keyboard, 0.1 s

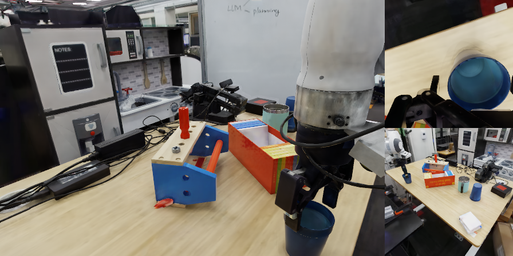R 181 283 312, 0 100 0, -87 0 -50, 88. Camera 360, -2 36 93, 100 5 0

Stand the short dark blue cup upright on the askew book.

-
